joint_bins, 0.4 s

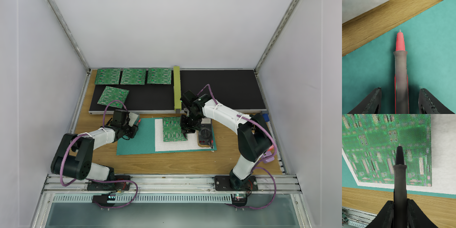R joints 37 99 73 -57 -19 44, 234 -59 100, -11 32 -94, -11 -95 -31, 12. L joints -12 81 27 -2 7 12, 295 216 20, 51 -25 -82, -45 -89 0, 34. Camera -164 7 950, 51 0 -86, 0 -100 0

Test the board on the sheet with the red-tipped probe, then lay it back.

128 128 128 128 128 128 0 128 128 128 128 128 128 100
